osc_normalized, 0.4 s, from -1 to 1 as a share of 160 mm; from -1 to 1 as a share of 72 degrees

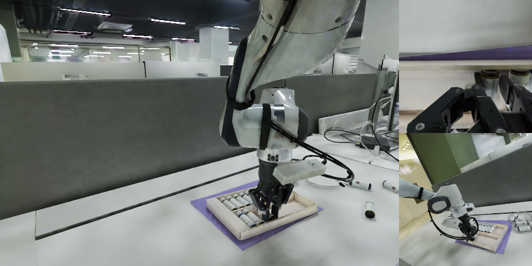R 509 17 28, -1 1 -100, 18 98 1, 22. Camera 145 492 404, 81 -54 -23, -56 -83 -2

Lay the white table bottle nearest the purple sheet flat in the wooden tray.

[-0.001, 0.003, 0.000, 0.000, 0.000, 0.000, 0.99]
